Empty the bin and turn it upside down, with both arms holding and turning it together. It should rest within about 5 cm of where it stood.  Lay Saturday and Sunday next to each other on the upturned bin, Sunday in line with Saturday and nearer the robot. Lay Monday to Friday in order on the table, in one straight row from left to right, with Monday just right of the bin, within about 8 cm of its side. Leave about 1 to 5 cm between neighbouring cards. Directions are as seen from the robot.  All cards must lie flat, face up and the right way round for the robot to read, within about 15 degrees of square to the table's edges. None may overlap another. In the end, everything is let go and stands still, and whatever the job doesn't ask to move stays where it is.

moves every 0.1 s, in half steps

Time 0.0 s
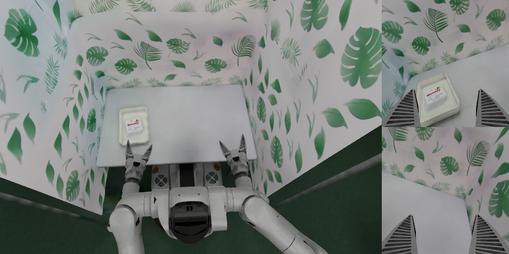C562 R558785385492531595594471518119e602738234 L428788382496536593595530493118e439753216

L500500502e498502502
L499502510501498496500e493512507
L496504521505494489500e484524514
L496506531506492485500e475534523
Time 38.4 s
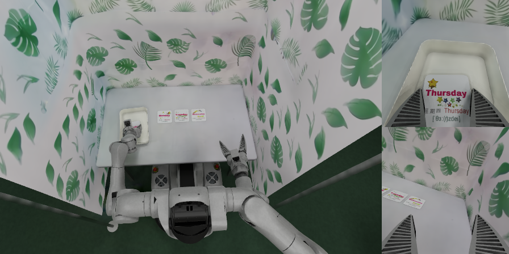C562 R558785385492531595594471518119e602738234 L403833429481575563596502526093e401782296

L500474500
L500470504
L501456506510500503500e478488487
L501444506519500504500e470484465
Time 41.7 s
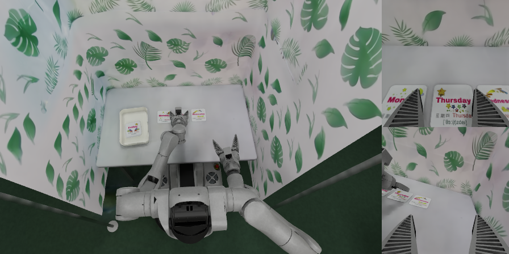C562 R548794390492534594596477516119e599757247 L476824453494563577600501507102e435787319

R403528609503504508494e432680649 L387476447506498501500e450526422
R398526619501506510494e389668643 L386490441500498502500
R394526622497508512494e357644634 L382494442498496502500
R398522617497508512500 L386496443498494500500
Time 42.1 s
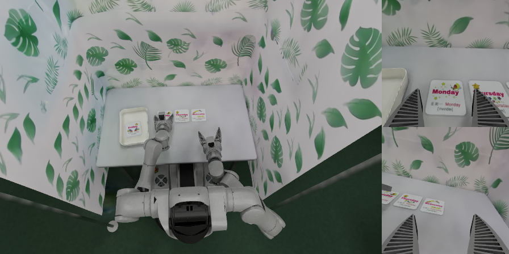C562 R529803406493537592598483515112e583784269 L455821444491562578599501510102e426790307

R401526609494508513500 L386500443500492500500
R404532605489508511500e342544594 L386504441500490500500e441494429
R397538599486506514494e333522587 L386506441498490500505e441490429
R388544592482506514494 L378502444500488502505
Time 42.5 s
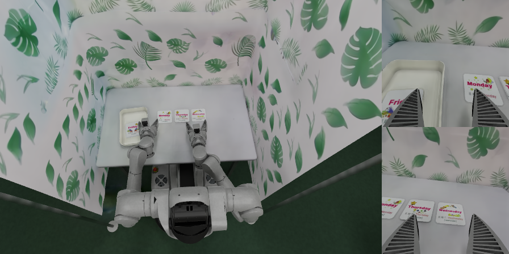C562 R508814428494546589599493510105e551793290 L427820432484562577598501519104e414789292

R390542590481508512495 L386504445500488502505
R394538590481508510500 L393506447498490500500
R412528571483506510500e390458576 L420504459498492500500e456478451
R432514555487504510500e414458557 L446504470500494500500e459476463
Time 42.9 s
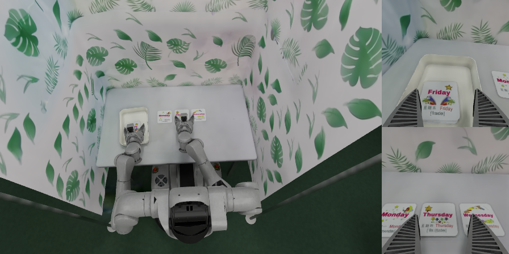C562 R490822443495557582600501505102e529788306 L408821423479562575596501526106e407786281

R463504527493502505500 L470500486
R485498510 L491500495
R502498504 L504498501
R504500503 L504498501
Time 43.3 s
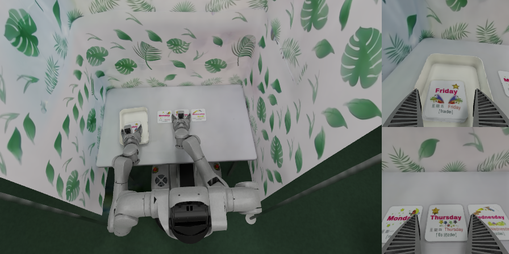C562 R486822445494558581600503505102e524786309 L405821421477562575596502528106e405785279

R504498503 L504498501
R504498503 L504498501
R504500501 L504498501
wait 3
R502518514492500499500 L496522513490502497500
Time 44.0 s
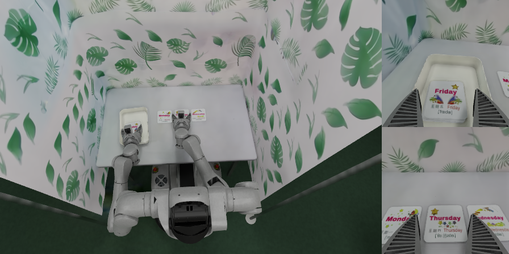C562 R487823446495559581600502504102e523785311 L406822422479563575596501527106e405785280

R501536528482498498500 L491546525479504495500
R490538533478496501500 L480548535475504497500
R484532532480496502500 L482542536477502497500e477482588
R484524520488498501500 L487528524488500497500e468478548
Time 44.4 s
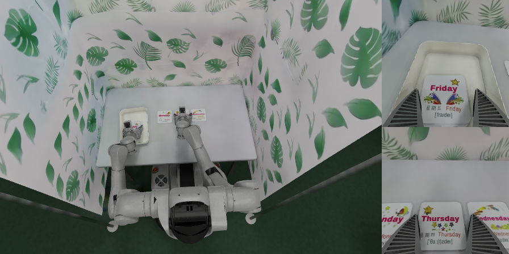C562 R489831452496570572600501504102e520780321 L404831427484574565597501524106e403784293

R485516508 L485518510
R486514500 L492516501
R490510501 L498516498
R492506499e514508502 L498510498498500502493e477486497
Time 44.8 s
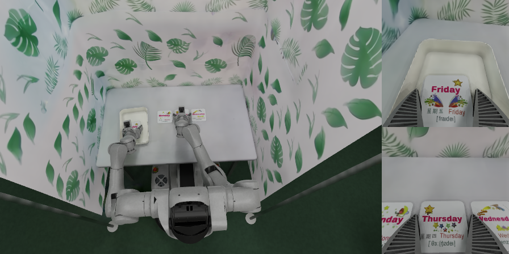C562 R488833452496570571600501505102e519779323 L404834428484575564597501524106e400782294

R494504499e514508502 L496506500500500502493e476482499
R500500500500500500500 L500500500500500500495
R500500500 L500500500500500500500
R496500497
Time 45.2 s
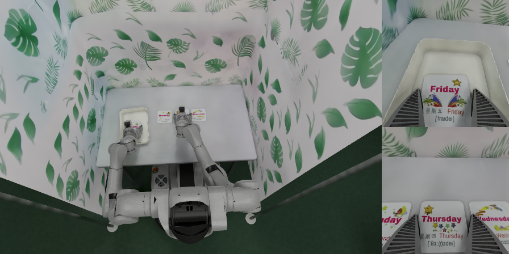C562 R488833452497570571600500504102e521779324 L404834428484575565597501524100e397780294

R492502497 L494500501
R492502497
R492502497
R492502497
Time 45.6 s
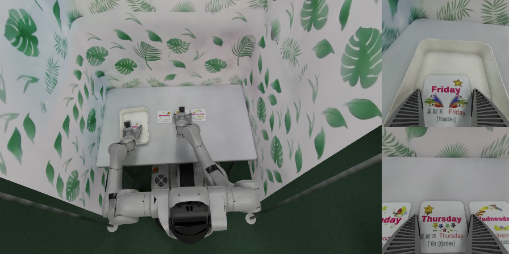C562 R488833452497570571600500504102e521779324 L404834428483575565597501524100e397780294

R492502497
R494502497
R494502497
R494502499
R496500499
hold
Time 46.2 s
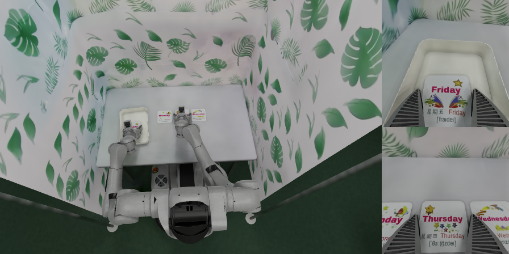C562 R488833452497570571600501504102e521779324 L404834428483575565597501524100e397780294

hold
R496496499
R494490499498498502500
R496492499500498502500 L498500498
R498492502502498502500 L495500495498500500500
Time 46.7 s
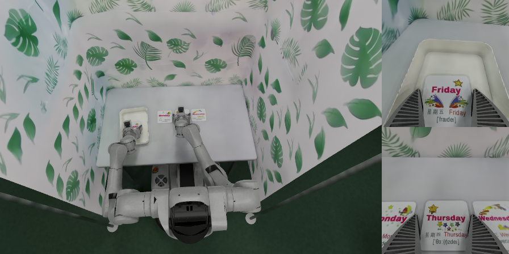C562 R486832452495570571600502506102e521779324 L403834428483575564597502524100e397780294

R500500502 L498502496e482486500
R502504502 Le478484501
R502506502 L494502499
R502510502 L496506497
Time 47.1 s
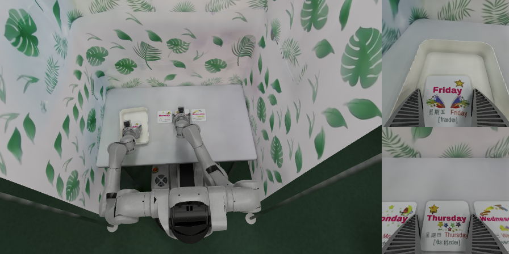C562 R486833452494570571600503506102e521779323 L403834428483575564597502524100e394778295

R504508501 L502506498
R504506501 L502504498
R504506500498500500484 L502502498500500500487
R506506499498500500484 L502502498500500500487e488490499
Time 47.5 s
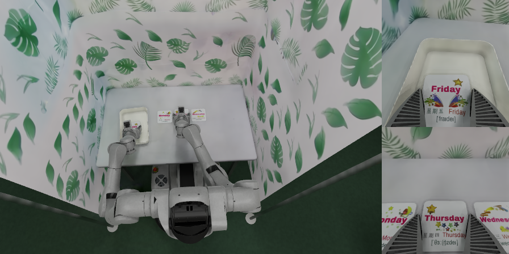C562 R486832452494570572600503506092e521780323 L403834428483575564597502524094e394778294

R504508498498500500492 L502502498500500500493e488490499
R504504498 L498502498500500500493
R504504498 L500502498500500500493
R504504498
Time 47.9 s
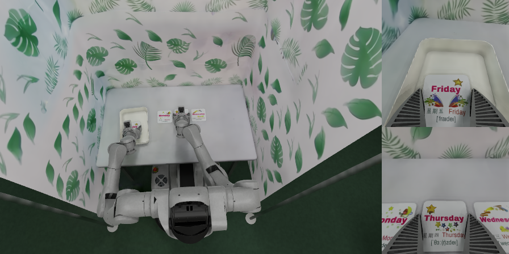C562 R486832452494570572600503506091e521779324 L403834428483575564597502524094e393777294

R504504498498500498506
R504504498
R504506498
R504504498
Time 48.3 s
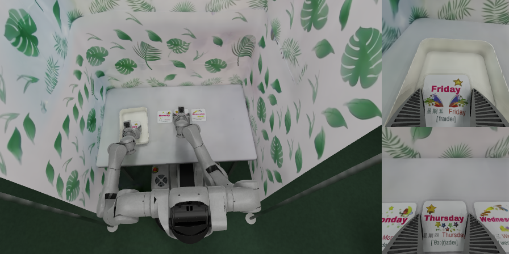C562 R486832452494570571600503506091e521779324 L403834428483575564597502524094e393777294

R504504498
R504504498
R504504498
R504504498
R504504498
R504502500500500500514
R504498500500500500510
R506492499500500498506
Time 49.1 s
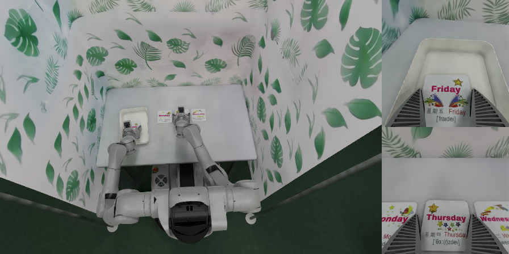C562 R486832452494570571600503506100e521779324 L403834428483575564597502524094e393777294

R504486500
R502488502
R502490504
R503492506
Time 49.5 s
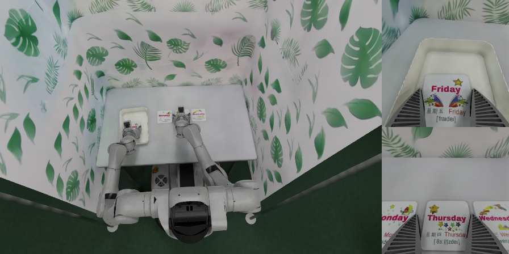C562 R486832451494571571600502506100e521779324 L403834428483575564597502524094e393777294

R503494506
R503494506
R505494505
R502494504
R502494504
R500496504
R500496502
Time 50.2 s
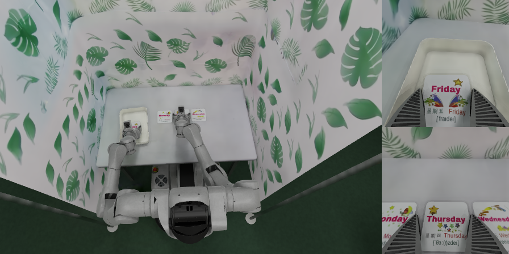C562 R486831452494570571600502506100e521779324 L403834428483575564597502524094e393777294

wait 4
R504500501
R506502503500502500500
R506504503
R504504501
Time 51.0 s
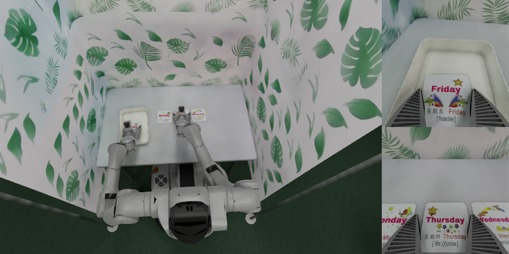C562 R487831452494570571600503505100e521779324 L403834428483575564597502524094e393777294

R502508502
R502512500
R502514500
R500514500
